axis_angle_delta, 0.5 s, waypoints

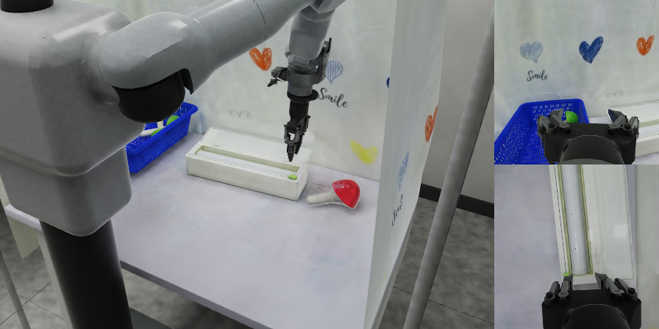R 554 -220 121, -2 4 -100, 100 6 -2, 44. L 418 217 221, 96 -14 -25, -15 -99 0, 89. Camera -493 -652 840, 73 40 -56, 48 -88 0

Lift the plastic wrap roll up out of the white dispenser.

right position: 0.3 -0.2 -1.0; rotation: -0.51 0.36 0.78 4.5; gripper: 4.3
